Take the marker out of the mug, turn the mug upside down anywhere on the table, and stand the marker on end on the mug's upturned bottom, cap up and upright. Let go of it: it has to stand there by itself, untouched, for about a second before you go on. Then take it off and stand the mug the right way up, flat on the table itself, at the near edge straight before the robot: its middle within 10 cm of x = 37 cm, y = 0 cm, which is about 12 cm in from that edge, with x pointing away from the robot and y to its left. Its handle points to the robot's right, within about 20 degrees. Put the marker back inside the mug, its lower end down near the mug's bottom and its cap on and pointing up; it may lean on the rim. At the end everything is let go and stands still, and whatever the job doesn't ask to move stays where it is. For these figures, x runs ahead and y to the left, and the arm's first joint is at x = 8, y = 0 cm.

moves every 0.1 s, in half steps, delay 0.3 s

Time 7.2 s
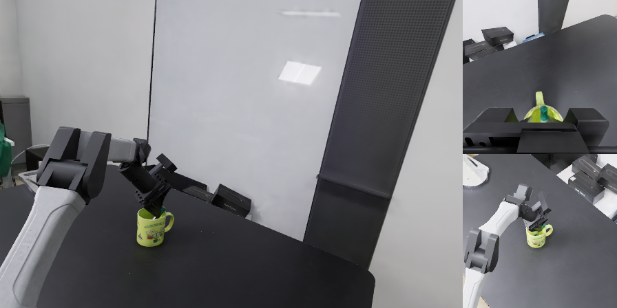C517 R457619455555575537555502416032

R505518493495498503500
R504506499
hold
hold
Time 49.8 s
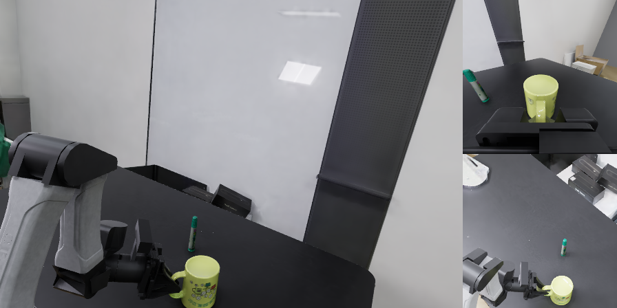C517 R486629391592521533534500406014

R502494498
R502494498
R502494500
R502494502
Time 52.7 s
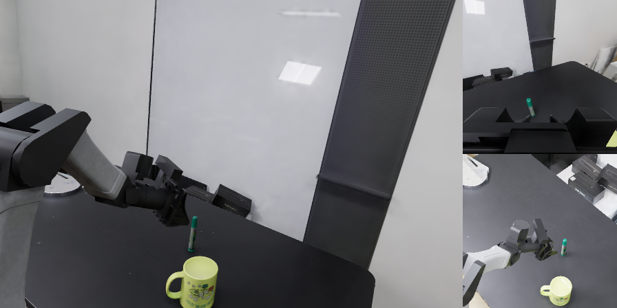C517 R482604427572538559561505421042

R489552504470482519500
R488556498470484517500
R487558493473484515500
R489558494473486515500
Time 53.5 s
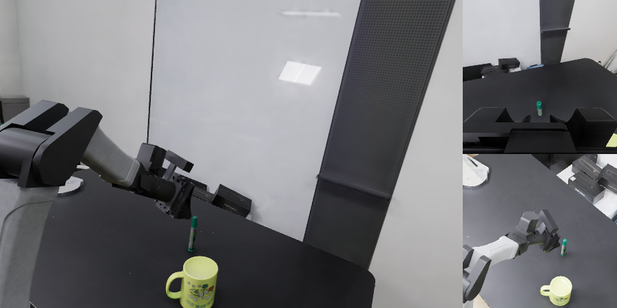C517 R481604436562547563570503428042

R490554478477492512500
R490554478477494512500
R492554478479494512500
R492552480480494510500
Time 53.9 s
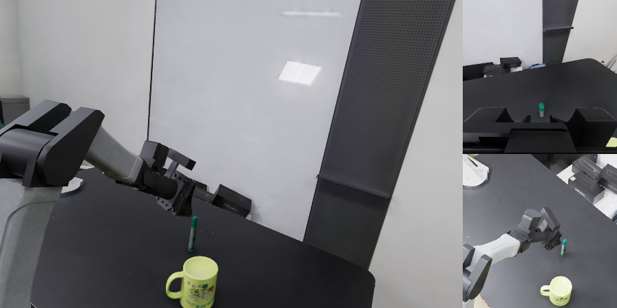C517 R481604437561548563571503430042

R494546480482496509500
R493534482484496507500
R494516489491498504500
R497504495
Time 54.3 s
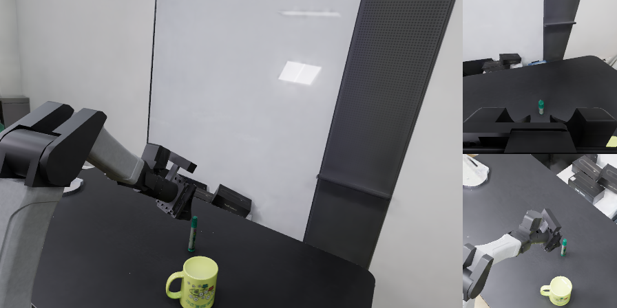C517 R481608436558553562572502431042

hold
R502496502
R502496502
R502496502
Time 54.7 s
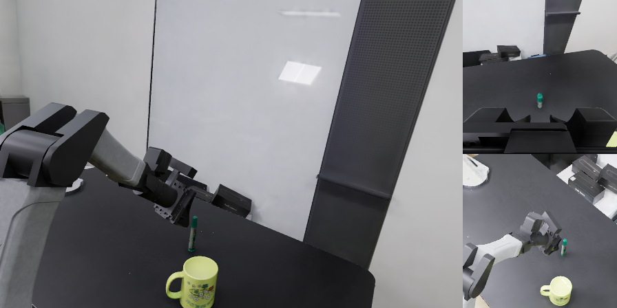C517 R480611434556557560573500431042

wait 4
R514508515
R527516530
R525516527
R524522525
R520520522
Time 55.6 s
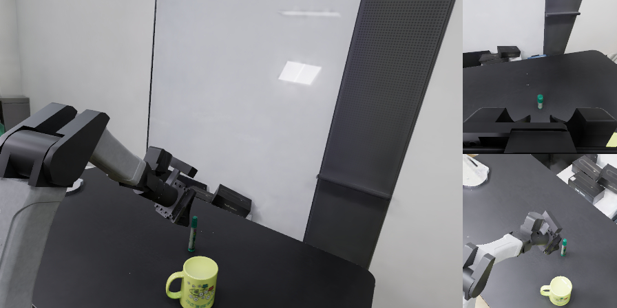C517 R482611436556557560572500431042

R519518530
R514510523
R511508518
R509506518
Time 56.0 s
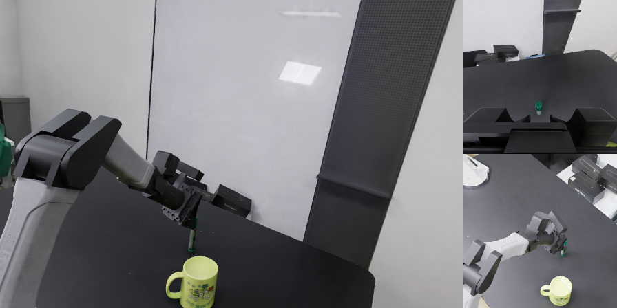C517 R486615440557558558572500430042

R512506521
R513510519
R511512516
R511510516
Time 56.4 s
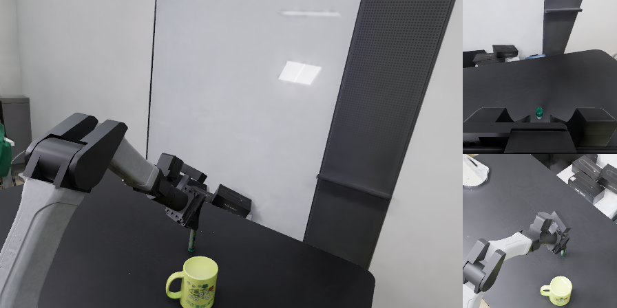C517 R487617442557558559572500431042

R509508516
R506504511
R502500509
R501500506
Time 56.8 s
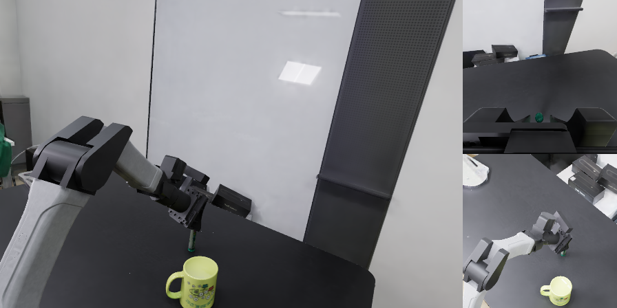C517 R489618443557558559572500431042

R501500506
R501500506
R501502504
hold
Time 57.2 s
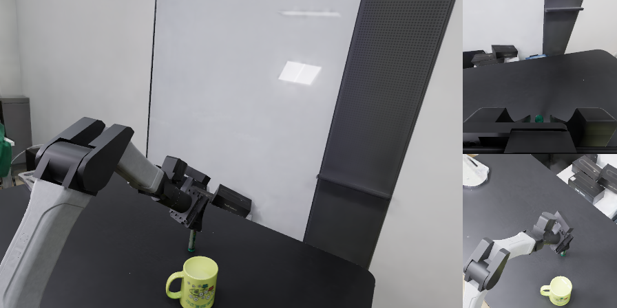C517 R489618444557558559572500431042

hold
hold
hold
hold
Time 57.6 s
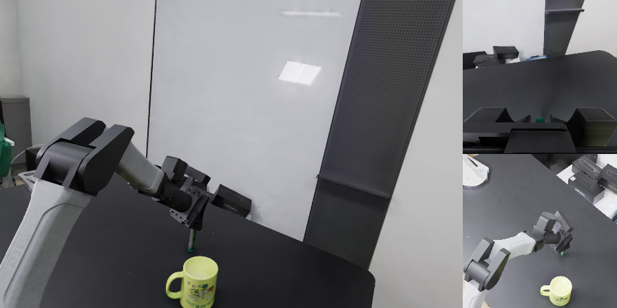C517 R489618444556557560573501431042

R498502498498500500460
R500502498498500500460
R502468478498500500473
R506432456500500500487
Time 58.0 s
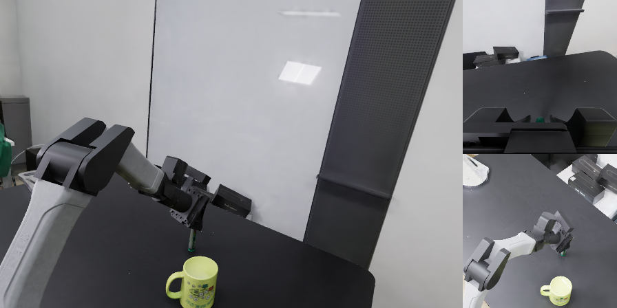C517 R490618445556557560573501431027

R511420431498500500487
R514412413500500500487
R513420411
R507438410
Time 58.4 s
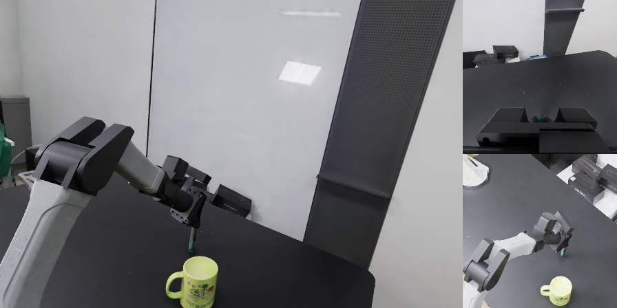C517 R491615441556558559573500431014

R501456407
R499460406496496501490
R499456406
R501452409
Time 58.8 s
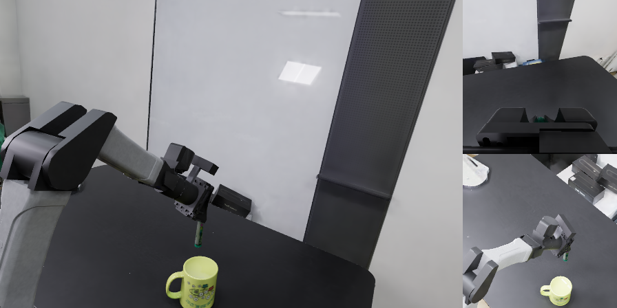C517 R495603428558555560571501430014

R501450411
R501454409
R497462410496496501490
R493470417493496503490
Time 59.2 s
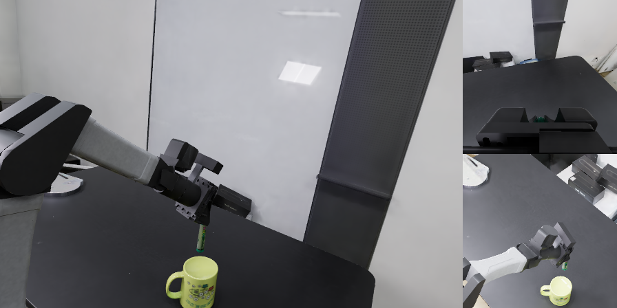C517 R498596415558555560571501430014

R488480433493494503490
R486498442493494505490
R485512448493494505490
R485520452493496505490
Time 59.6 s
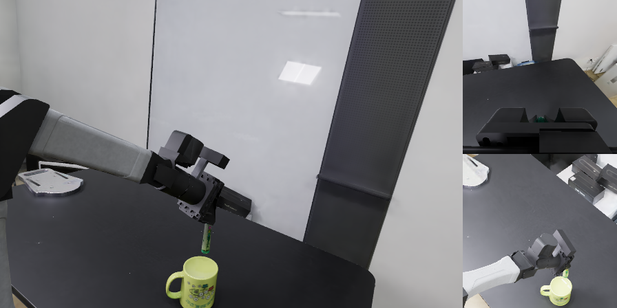C517 R501589404559554560571500429014

R485516461495496503490
R484512475
R485510483
R486510489
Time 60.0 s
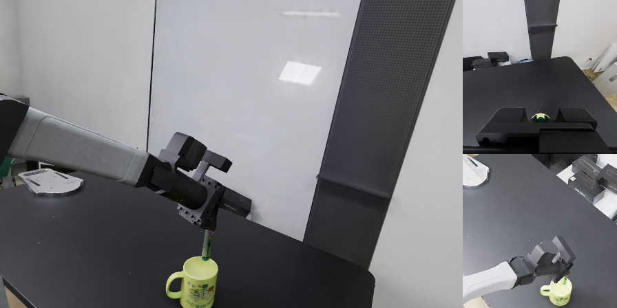C517 R501591398558556559572500430014

R489510492
R493506495
R493504495
R491504492
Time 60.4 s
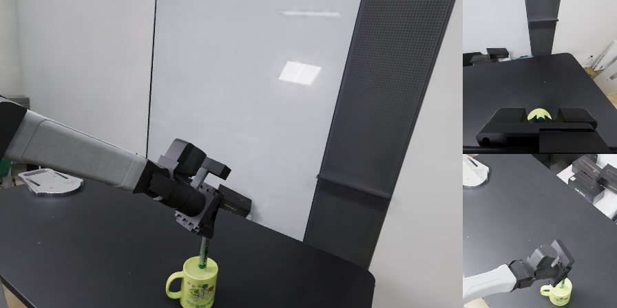C517 R500594396557558559572500431014

R489504492
R490504490
R490504490
R490504490
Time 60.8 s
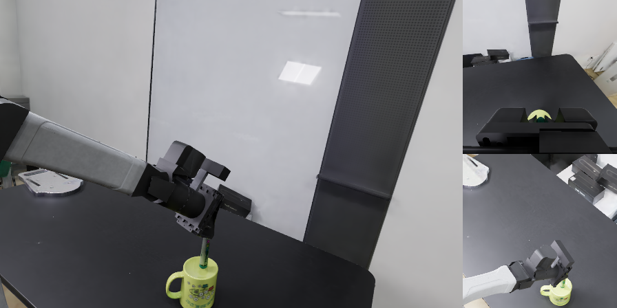C517 R500594397557556560572500431014

R490504490
R491504492
R493504495
R494504497
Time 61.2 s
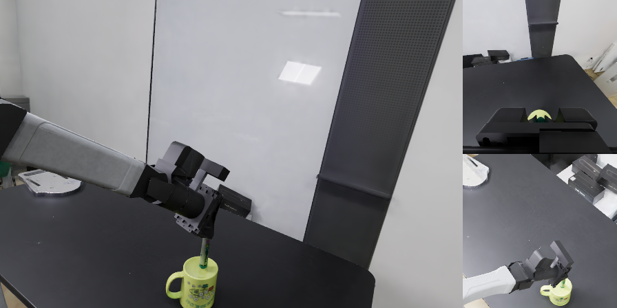C517 R500594396557555560572500431014

R494504497
R496504497
R496504497
R496504497
R496504497
R498504498
R498504500
hold
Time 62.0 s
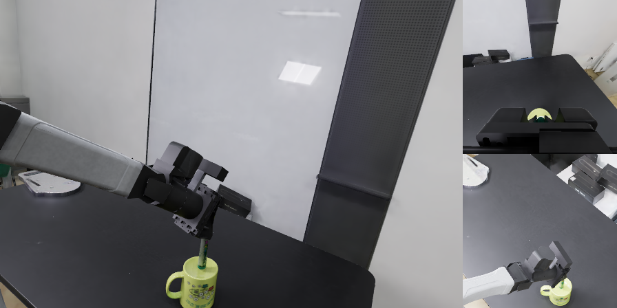C517 R499594396557556560572500431014

hold
R498504498
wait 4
R500504500500500502533
R500504500500500502533
R486490487500500502530
R480466478502502498508
R471446470505502495500
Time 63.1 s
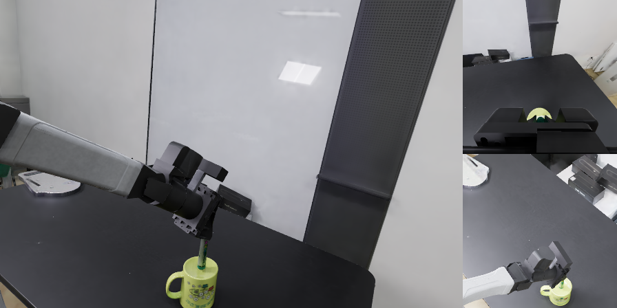C517 R499595395556558559573500431038

R469432468507502493500
R481448482507502493500
R493472495505502497500
R502490502
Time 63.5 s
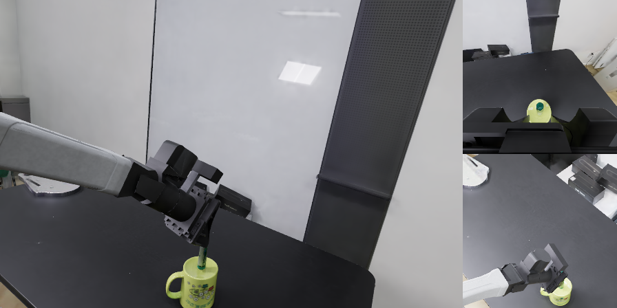C517 R494592390555559559573500432046

R505494505
R509490508505502497500
R508488510505502495500
R510488510505502495500
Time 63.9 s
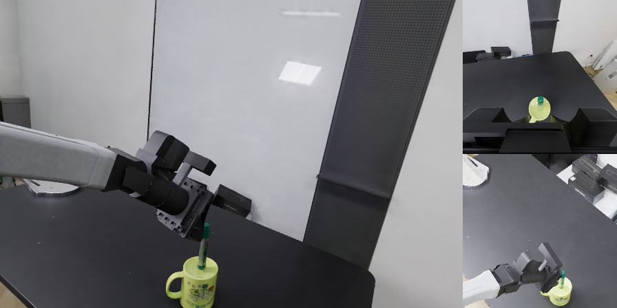C517 R492589388555559559573500432046

R508488510505502495500
R509488508505502495500
R509490508
R507494505
R504496503
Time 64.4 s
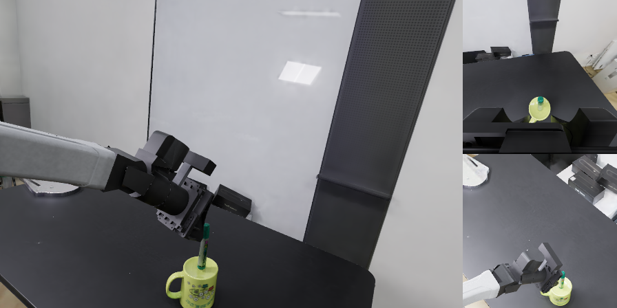C517 R492589388556558560573500432046

hold
hold
hold
hold
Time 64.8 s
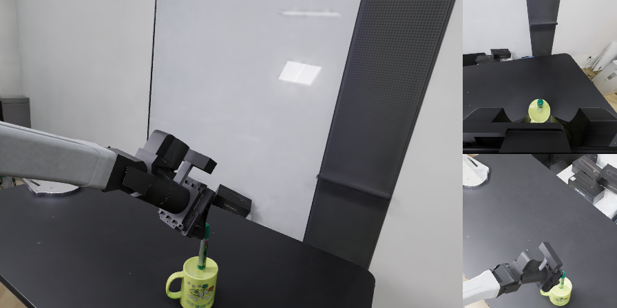C517 R493588389557556560573500431046

hold
hold
hold
hold
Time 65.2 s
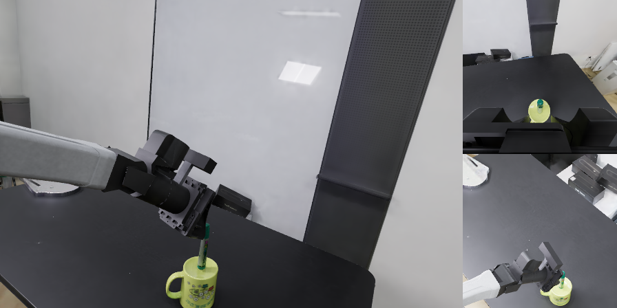C517 R493588389557556560573500431046

hold
hold
hold
hold
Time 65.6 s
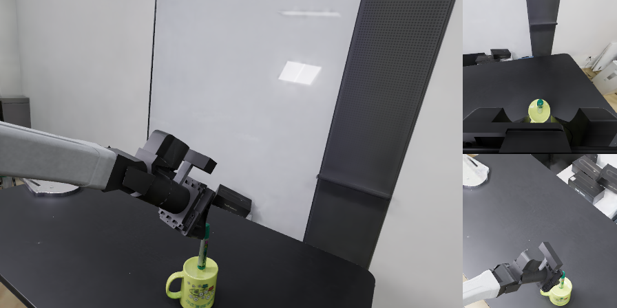C517 R493588389557556560573500431046

hold
R510508510
R519516520
R523522527
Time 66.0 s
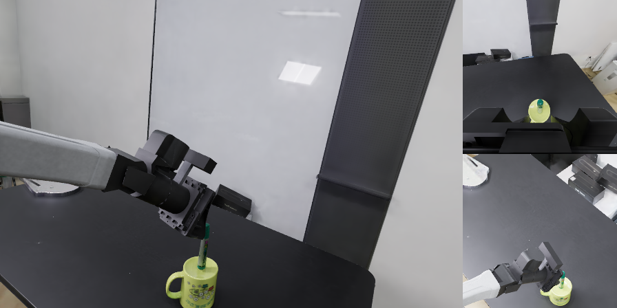C517 R493588389557556560573500431046

R520512522
R521500520
R523492521507500497500
R524494523507500497500
R522498523
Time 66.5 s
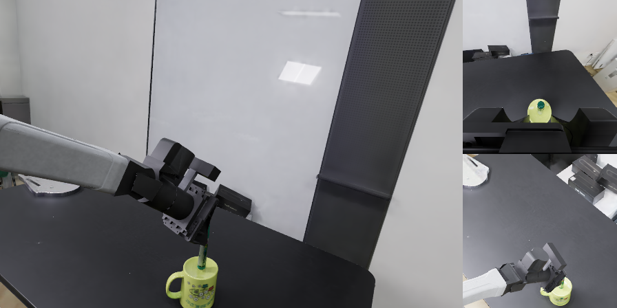C517 R495593391556559558573499431046

R521498520
R521496520
R521494520505500497500
R517490515505500497500
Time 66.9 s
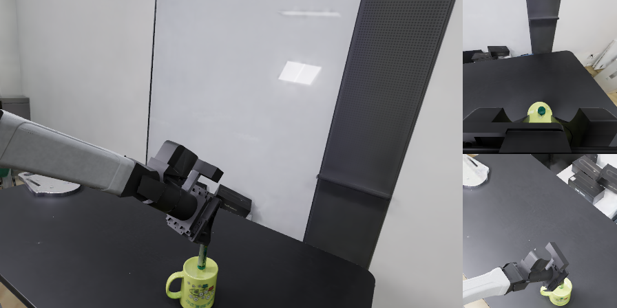C517 R496595393556559558573499431046

R514488511505500497500
R513486508
R511488508
R511488508
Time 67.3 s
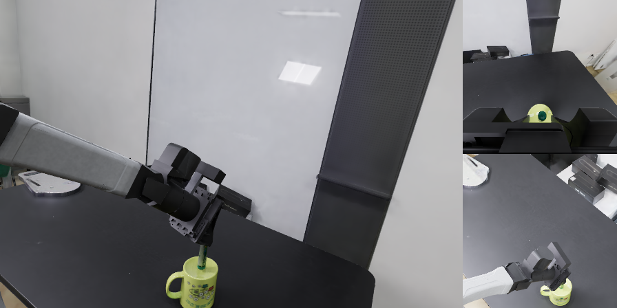C517 R497596395556559559573499431046

R511488508
R509490506
R508494501
R504500499
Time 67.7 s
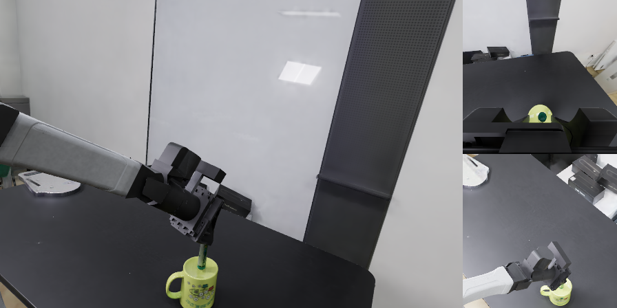C517 R498595395556558559573499431046

hold
hold
hold
hold
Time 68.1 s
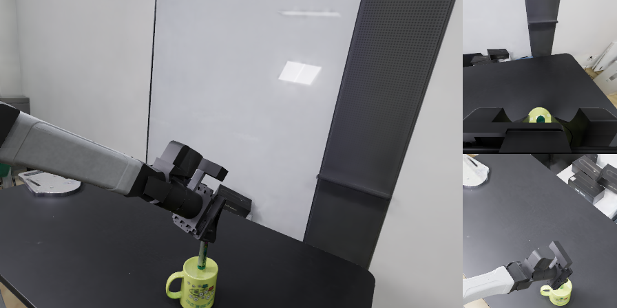C517 R499594395557557559572500431046

hold
R500500500500500500460
R500502500500500500460
R490484521500508500469
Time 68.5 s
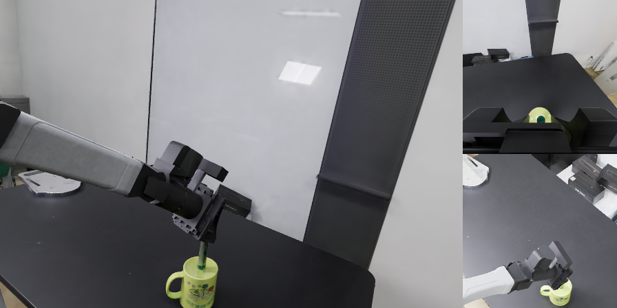C517 R499594396557557560572500431046

R480468541500516500486
R468476561500526502487
R459496568500534502487
R461524558497542506490
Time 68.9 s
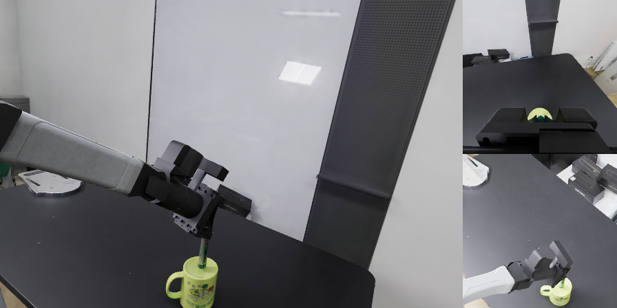C517 R499592398558556559571500430014

R468554543493544507490
R475562536493544505490
R480560533496544501490
R484564530498538500490
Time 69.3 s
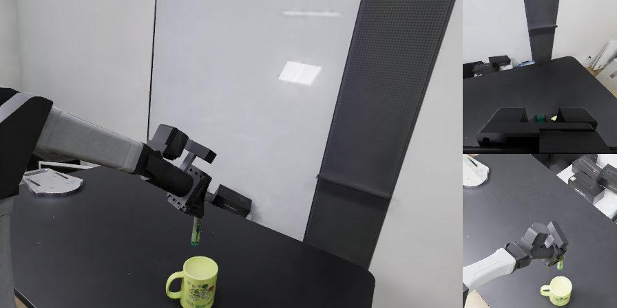C517 R491592414563556554563502423014

R487564524498532498490
R491560517501528496490
R495542513503524494490
R497530514505518495490
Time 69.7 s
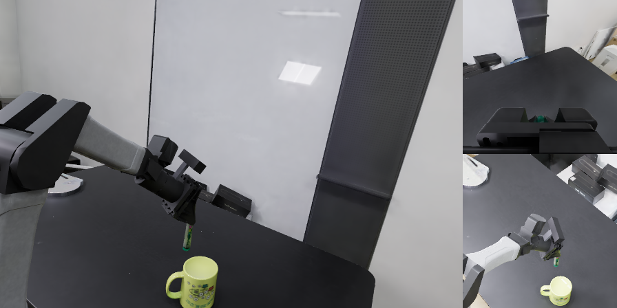C517 R487604421569559542551501414014

R499520514507512493490
R502518513507510493490
R498518510505508495490
R497522504503506496490
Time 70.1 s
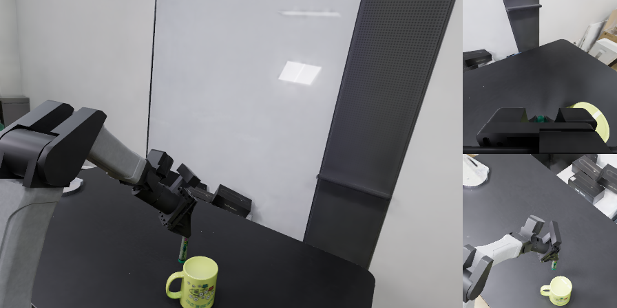C517 R486613422572560535544499410014

R494522501501504496490
R494522497
R495526495
R494532491
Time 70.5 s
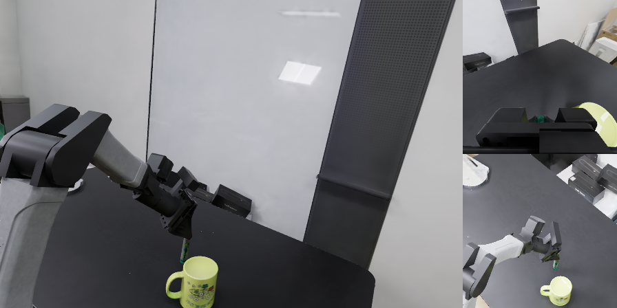C517 R487615424573558535543502410014

R492534486494504497490
R491530484494504499490
R491522484494504497490
R491518484
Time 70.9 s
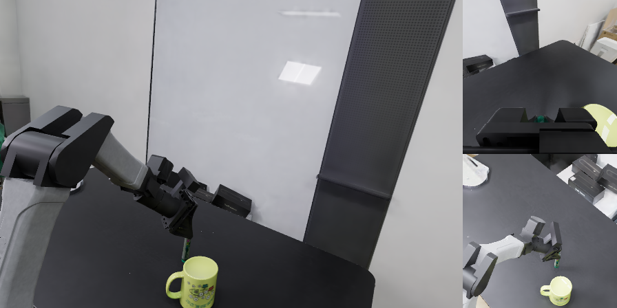C517 R487616425574557536542503410014

R491518484494502497490
R491518484494502499490
R492516486
R495508493
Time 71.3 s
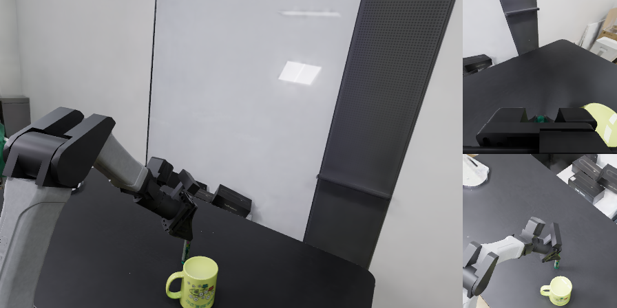C517 R487617425574557536542503409014

R499504494
R499504496
R499504496
R498504498
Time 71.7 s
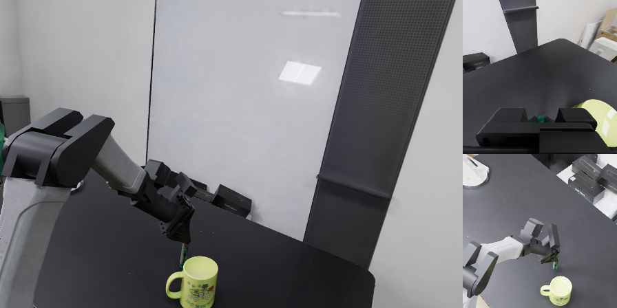C517 R486618424575557534541501409014

R498504498
hold
R498504498
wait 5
R500502498500500500533
R500502498500500500533
R481484490500500500530
R466460487500500500508
R453452467505502493500
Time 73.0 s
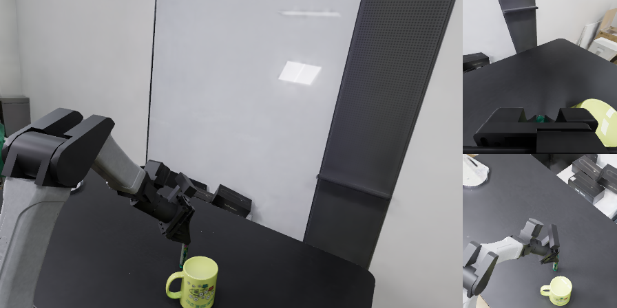C517 R486619423575557534541500409038

R451444446511506486500
R472446454515508486500
R492464458520512481500
R502482458525514476500
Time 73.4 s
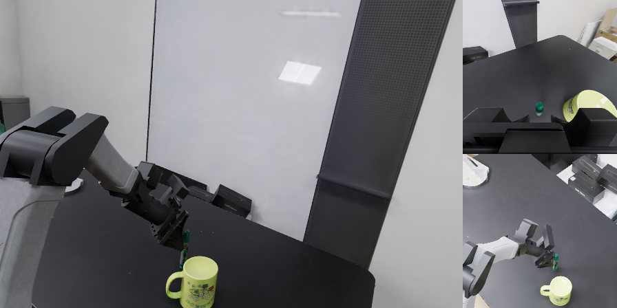C517 R478619417574558533543496410047

R502492447524516472500
R497492451526514468500
R498480465535514468500
R503472472538514469500
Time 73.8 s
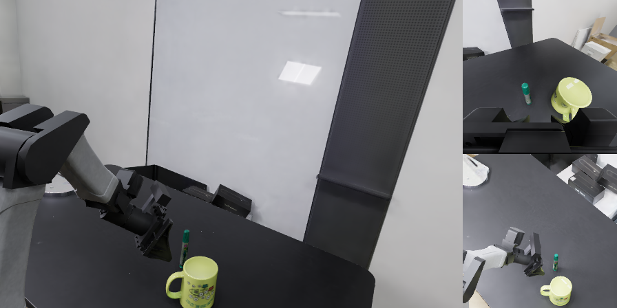C517 R475623404580552529539491408047

R509460494537512476500
R510456502537512478500
R507460505534510480500
R503470496528508483500
